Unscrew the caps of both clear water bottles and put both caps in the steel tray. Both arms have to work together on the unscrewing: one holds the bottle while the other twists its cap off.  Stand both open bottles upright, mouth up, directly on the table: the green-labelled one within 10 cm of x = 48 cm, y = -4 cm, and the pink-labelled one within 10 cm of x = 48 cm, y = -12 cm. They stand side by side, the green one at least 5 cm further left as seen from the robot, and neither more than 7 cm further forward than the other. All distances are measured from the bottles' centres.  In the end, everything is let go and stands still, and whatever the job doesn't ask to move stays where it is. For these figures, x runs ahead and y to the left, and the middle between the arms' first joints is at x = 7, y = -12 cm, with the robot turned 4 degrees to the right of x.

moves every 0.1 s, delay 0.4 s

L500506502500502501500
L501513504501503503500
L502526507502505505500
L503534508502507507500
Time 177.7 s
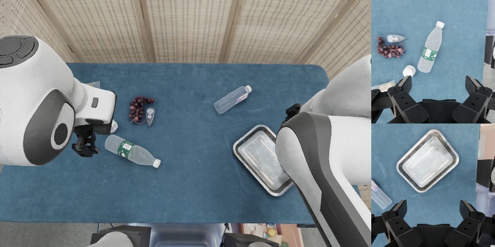C568 R566640292500600501493501400085e561555173 L441640299499600499495499400085e436555181

L501529507501506506500
L501528507501506506500
L500529507502507507500
L501535506502508507500
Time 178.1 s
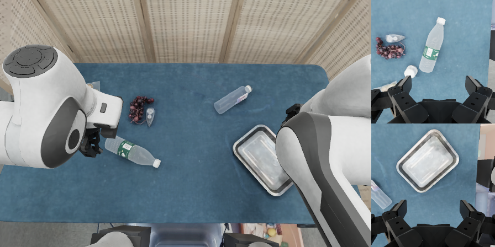C568 R566640292500600501493501400085e561555173 L442645300495600501490500400085e437554182

L500535506502507507500
L499533506503507507500
L500533505503507507500
L501529504502506506500
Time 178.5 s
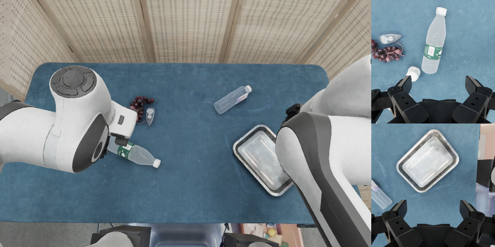C568 R566640292500600501493501400085e561555173 L443660303485599504478501402085e438551191

L499522505501505505500
L500517505501504504500
L500515503501503503500
L500513502501502502500
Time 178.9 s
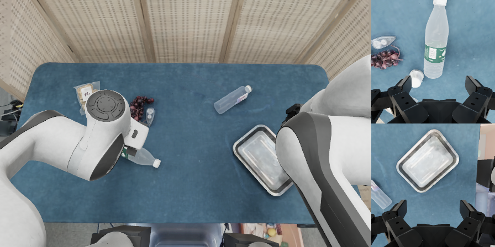C568 R566640292500600501493501400085e561555173 L443673304476597509468501405085e441549200

L500510502501502502500
L500508502
L500508501501502502500
L500508501
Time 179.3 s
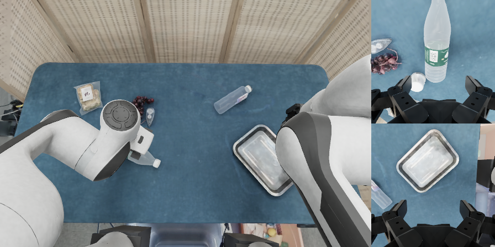C568 R566640292500600501493501400085e561555173 L443680305472595512463500407085e443548208

L500508501501502501500
L500506502
L499503501
hold
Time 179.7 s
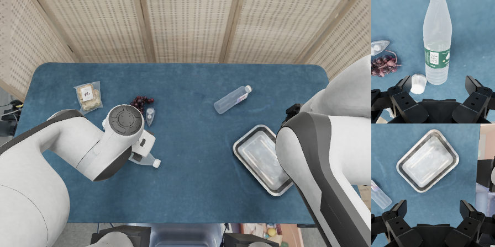C568 R566640292500600501493501400085e561555173 L443684306470594514460500408085e444547212

hold
hold
L500511501
L500521501
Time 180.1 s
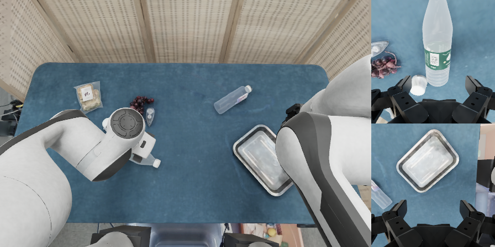C568 R566640292500600501493501400085e561555173 L443685306469594515459501409085e444547215

L500533501
L500536503
L499533503500500501500
L500533503
L500532503
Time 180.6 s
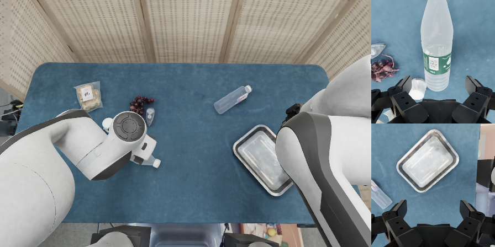C568 R566640292500600501493501400085e561555173 L443691306469594514459500409085e444548221

L499525502
L498516502
L499504502501500501460
L500501500500500501460
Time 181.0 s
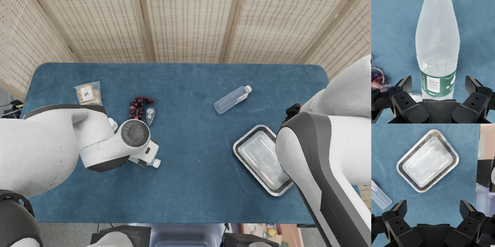C568 R566640292500600501493501400085e561555173 L443705306469594514459500409085e439551240

L500501499500500500460
L499500500500500500460
L499500500500500500460
L499501500500500500460
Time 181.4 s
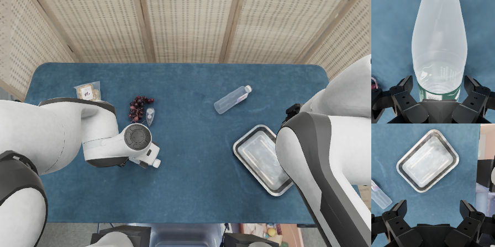C568 R566640292500600501493501400085e561555173 L443711307469594514459500409077e436554248

L499501500500500500460
L499501500500500500460
hold
hold
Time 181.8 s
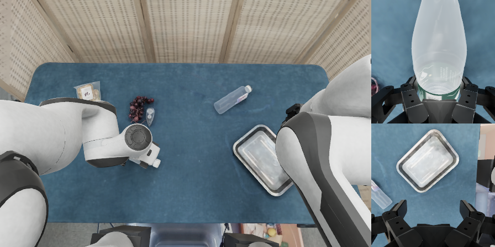C568 R566640292500600501493501400085e561555173 L443711307469594515458500409059e437554248

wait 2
L500493500
L501486500
R493499500500503501466 L503472500497501497490
R486497501500505503466 L507463500496502493490
R473494501501508505470 L508466501494502490490
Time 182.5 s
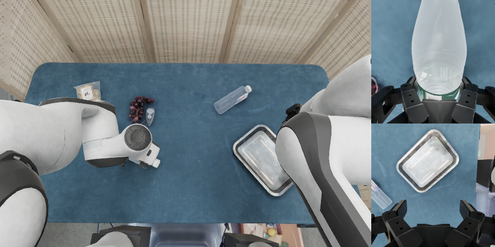C568 R566640292500600501493501400085e561555173 L442711307469594515459500409059e437554247

R466492501501511507480 L509475500493503488490
R469493500501509506490 L511484500493503489490
R470494501501510505500 L511482501494503489490
R468493502501512506500 L511479502494503489490
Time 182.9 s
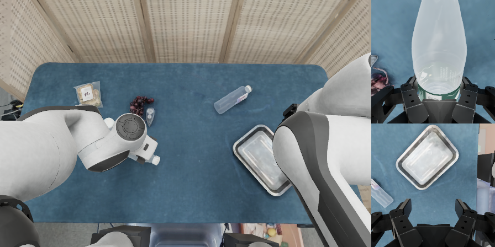C568 R562639292497600501487501401066e561555173 L444700307475596511457499410059e440550236

R466493502501510506500 L511481502494503489490
R467493502501510506500 L511482503493503489490
R467494502501512507500 L512483502493503489490
R467494502502511506500 L514483503494503489490
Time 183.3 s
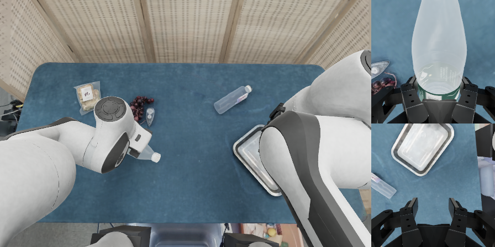C568 R549636293489599504472501404051e560556171 L448693307490599502453497412059e443548227

R468493501502511506500 L515483503495503489490
R466493502501512507500 L515484503494503489490
R467494501501511506500 L515485504494503489490
R467496503501511506500 L517487505494504489490
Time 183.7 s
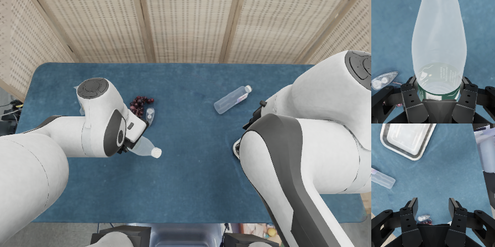C568 R535633294480598508456499410051e560556170 L452687308505600492449496414059e442548224

R466497503502512507500 L519488504493504488490
R469498503502510506500 L519489504494503489490
R469504504501510506500 L518490506494502489490
R467508506501512507500 L520492505494503489490
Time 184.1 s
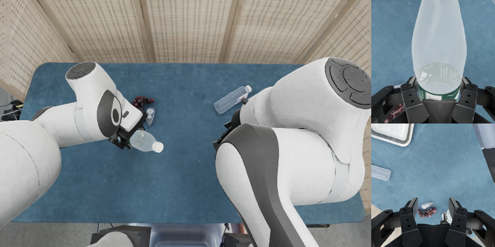C568 R522630295474595514442496419051e560557168 L458681309520596482445496416059e441548226

R469510508501511506500 L520493506494503489490
R473510507501509505500 L517495506496502491490
R478506506501508505500 L514496504497502492490
R482506505501506504500 L512496503497502493490
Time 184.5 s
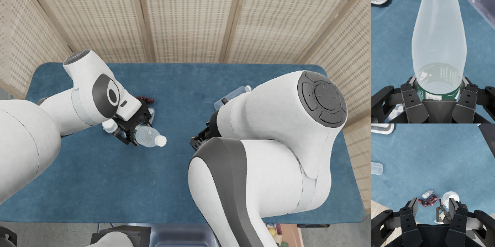C568 R508630297467592521430491429051e558557168 L465678310533590472441496419059e440549232

R485506503501505503500 L511495503497502494490
R488505503500504503500 L509496503498501495490
R490504502500503502500 L507497502499501497490
R492503502500503501500 L506497502500501497490
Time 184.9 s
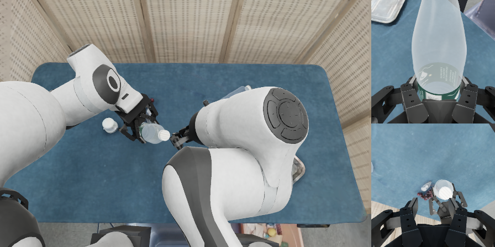C568 R499633299464590526422487438051e557556171 L470677312542584465439498421059e440551239

R492502502501503501500 L506497502499501497490
R492503502500502502500 L507497501499500497490
R493504503500502502500 L506497502499501497490
R493503503500502502500 L506496502500501497490
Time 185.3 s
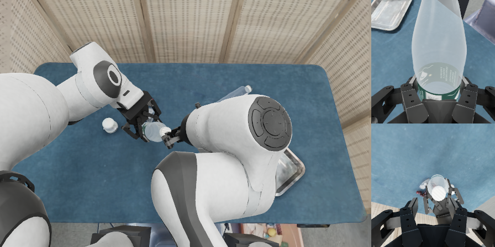C568 R494635300463588529419484444051e556555173 L473677313546580461437498422059e440552243

R494501501 L504496502
R497500500 L503497501
L502497500
L503497500
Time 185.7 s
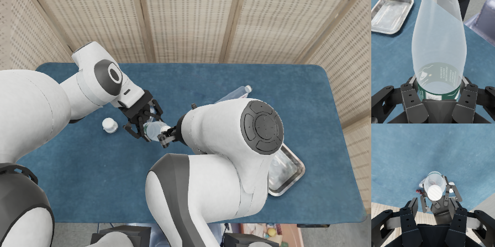C568 R491636301462587531417483446051e556554175 L475676313548577459436499423059e440553245

L502498500
hold
hold
hold
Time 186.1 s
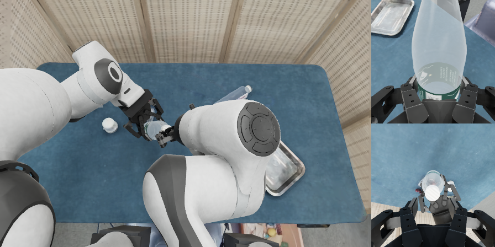C568 R490636301462587531417483447051e555554175 L475676313549577459436499423059e440553245

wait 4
R498508502
R496516504500500499500
R493524507
R491525508
R492518507
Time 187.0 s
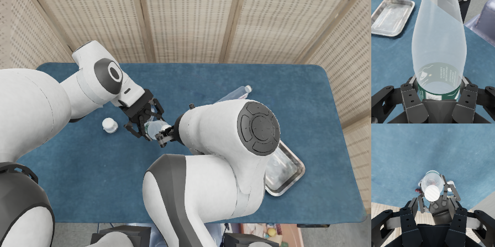C568 R490636301461587531417482447051e555554176 L476676313549577459436500423059e440553245

R494512505
R498503502500500500460
R500501501499500499460
R501499500499500499460
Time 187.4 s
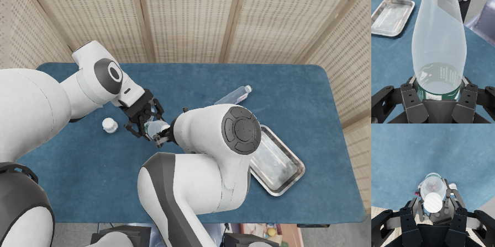C568 R487646304462587531417483447051e554551184 L476676313549577459436500423059e440553245

R500499500500500500463
R500500500500501500470
R500500500500500500470
R500500499500500500470
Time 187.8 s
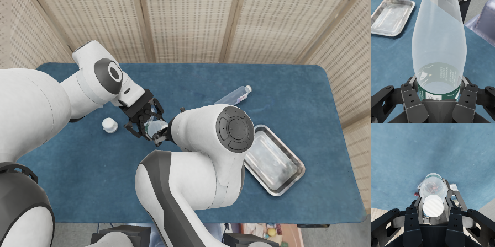C568 R486648305462587531417483447033e553550188 L476676313549577459436500423059e440553245

hold
hold
hold
hold
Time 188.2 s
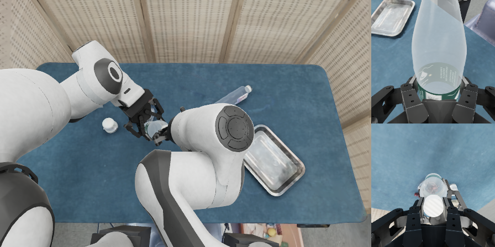C568 R486648305462588531417483447030e553550188 L476676313549577459436500423059e440553245

R501499500509480493490
R501499500518459485490
R501499500520453484490
R500500501520453484490
R500500500520454484490
R500500500520454484490
R501499500519453484490
R500499500519453484490
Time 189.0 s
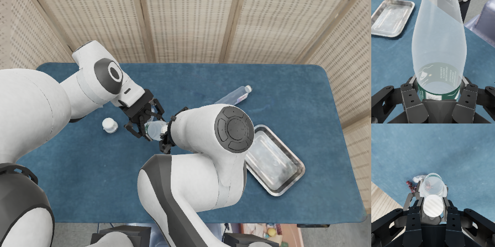C568 R486647305463588531461516409030e556550189 L476676313549577459436500423059e440553245

R500500500520454484490
R500501500520454484490
R500501500520454484490
R500501500519453483490
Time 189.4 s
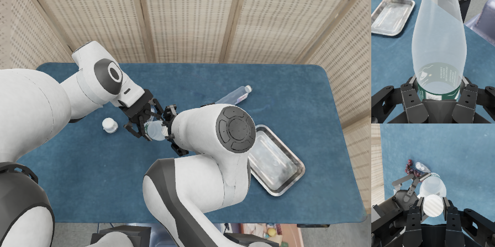C568 R486647304463587532535545418030e561549192 L475676313549577459436500423059e440553245

R501498499511474491490
R502496498502495499490
R504492496
R506489495
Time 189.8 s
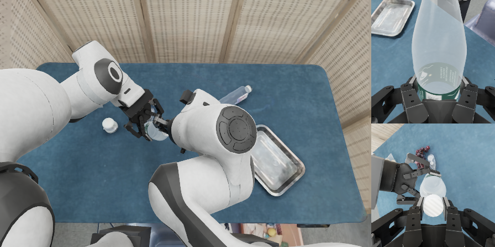C568 R487646304463587532587545479030e565548194 L476676313549577459436500423059e440553245

R508484493
R511480493
R507488495
R503497499
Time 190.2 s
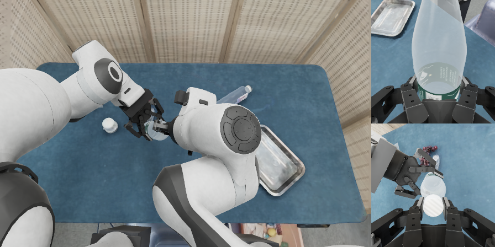C568 R487644303462587532590542493030e568549192 L476676313549577459436500423059e440553245

R500504502
R500502503
hold
hold
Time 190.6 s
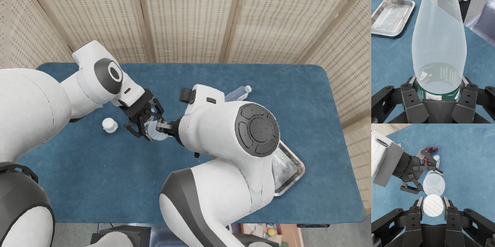C568 R490638300461587532590543493030e572551186 L476676313549577459436500423059e440553245

hold
R508500500499502499490 L500502500498500498490
R515500499498504499490 L500505499496500495490
R527499496496508499490 L500510500493500492490
R534498495495510499490 L499513502492500490490
R532498495496508499490 L500511502493500491490
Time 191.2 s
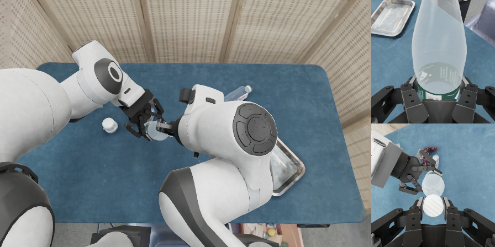C568 R490638301462587532590542493029e572551186 L476676313549577459436500423059e439553246

R530498496496508499490 L500510502493500491490
R532499495496510499490 L501509500492500490490
R536499495495510498490 L500511501491500489490
R535499494495510499490 L499513502492500490490
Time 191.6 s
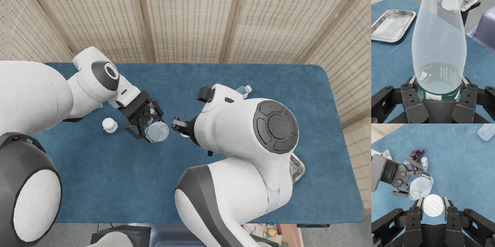C568 R502638300467589531589540480029e572552180 L476680313558566452436500423059e438557254

R534500495495510499490 L500511502492500490490
R535501496496510499490 L501509502492500490490
R535502494495510499490 L500510502494500493490
R535504494495510499490 L499509502496500495490
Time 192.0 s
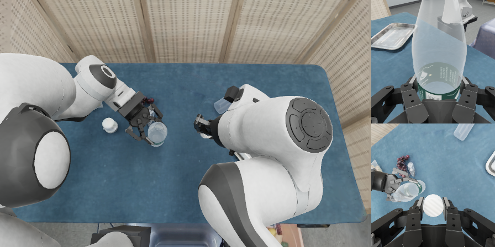C568 R515638299472591529586537465029e573556172 L476685312566552446437500423059e435564265

R535505495495510499490 L500506500497501496490
R534507496496510499490 L500505501498501497490
R533508495495510499490 L499506502
R533508495495509499490 L500504501
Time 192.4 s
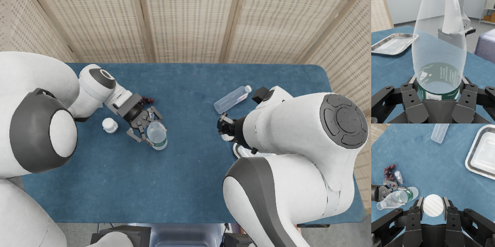C568 R530638297478594527580533449029e571558167 L476690312572538441437500423059e431573274

R533508495495509499490 L499503500
R533509496496510499490 L499504500
R532510496496510499490 L499504500
R532510496495510499490 L499502500
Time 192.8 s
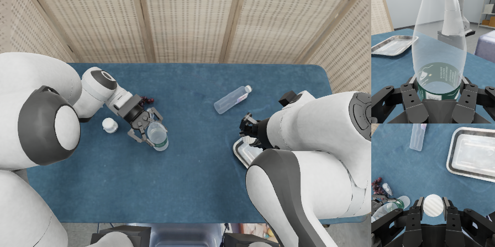C568 R544641296483596523571528436029e567559165 L477692313572534440436500423059e430576277

R533509496494510499490
R532508497495509499490
R532509497495509499490 L499501500500500500526
R532511496495510499490 L499501500500500500526
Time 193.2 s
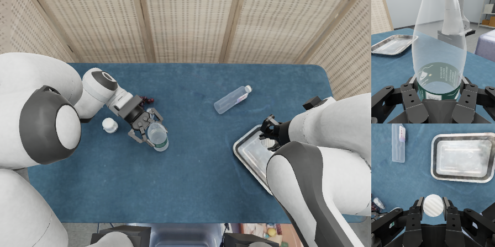C568 R558645294487597519561523424029e563559166 L477693313572534440436500423059e430577278

R530511497495510499490 L499501500500500500526
R527516498495510499490 L500501500500500500519
R524521498495512499490 L500501500500500500511
R519520498496509499490
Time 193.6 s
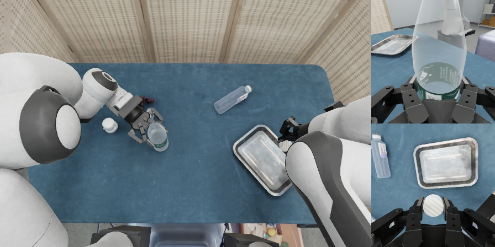C568 R572649292491599513549516414029e560556170 L476693313572534440436500423063e430577278

R512524499496509499490
R507529499495511499490
R507532500495509499490
R505532501496509499490 L498499502
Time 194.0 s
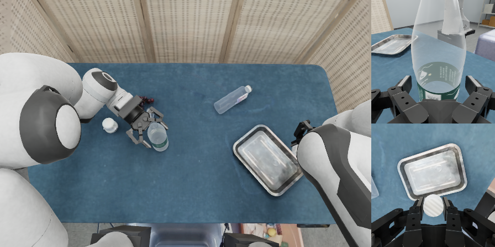C568 R583656291494600507534509406029e559553179 L476694312572534440436500423085e430577278

R503531500496510499490 L496498504
R501534500496510499490 L494497505
R502535501496510499490 L490494507
R503534500496510499490 L486492511
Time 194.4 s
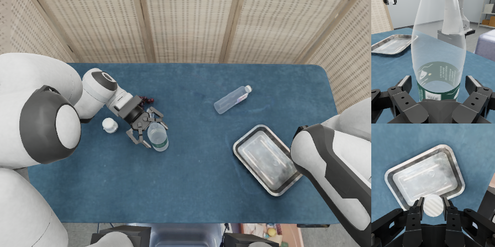C568 R587668291495600501521502402029e560549190 L476694313572534440436500423085e430577278

R502534500495509499490 L484491513
R503534501495509499490 L484492512
R503534502495510499490 L485493511
R503531501496509498490 L486493511
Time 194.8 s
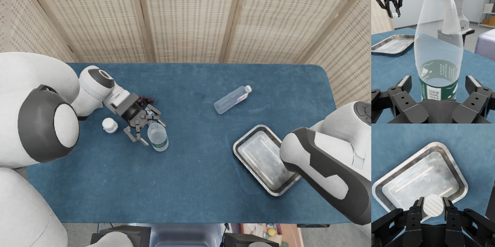C568 R588683290496600495505495400029e563547205 L473692315572535440436500423085e429577278

R501518501498505499490 L492495507
R500513501499503499490 L496497503
R501513500499503500490 L498498502
R501518500499503500490 L497498503
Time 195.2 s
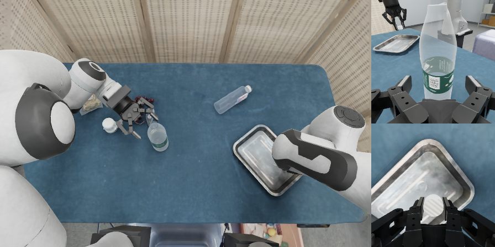C568 R588695290496599489492488401029e567548220 L467689320572535440436500423085e427579279

R501515501 L497498502
R500509501499502500490 L498499501
R500507500 L498499501
R500506500 L498498501
